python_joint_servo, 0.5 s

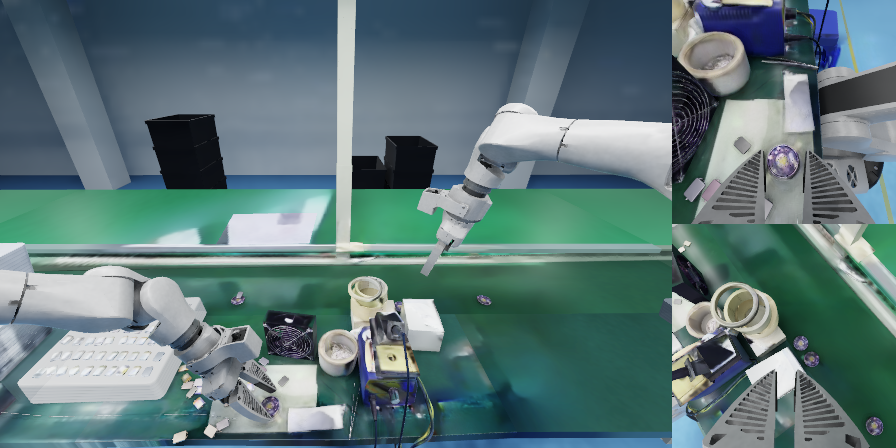R joints 26 -48 -95 -84 43 -65 54, 470 -220 218, 15 22 -96, 82 -57 0, 23. L joints -29 77 137 -118 -34 15 -36, 230 177 31, 2 -49 -87, -100 -4 0, 52. Base. Camera -123 27 652, 89 0 -46, 0 -100 0
right.servo_j([0.451, -0.842, -1.651, -1.465, 0.748, -1.143, 0.937])
right.gripper.move(0.023)
left.servo_j([-0.506, 1.352, 2.383, -2.054, -0.597, 0.264, -0.626])
left.gripper.move(0.052)
base.move(0.000, 0.000, 0.000)

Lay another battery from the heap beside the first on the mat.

left.servo_j([-0.574, 1.323, 2.368, -1.937, -0.475, 0.170, -0.820])
left.gripper.move(0.054)
